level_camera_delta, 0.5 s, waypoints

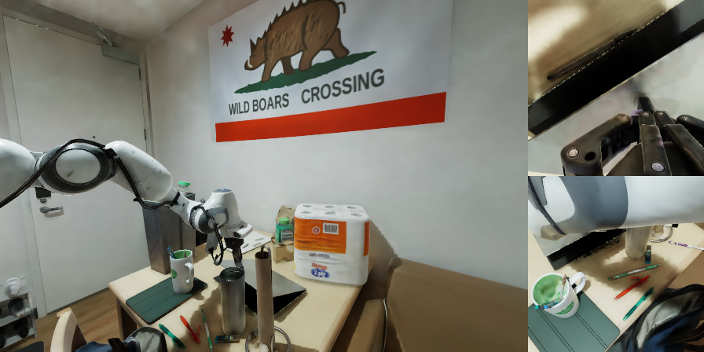R -105 478 823, 15 98 13, -16 -11 98, 0. Camera 575, 0 11 99, 100 2 0

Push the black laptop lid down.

R491548492494501508501
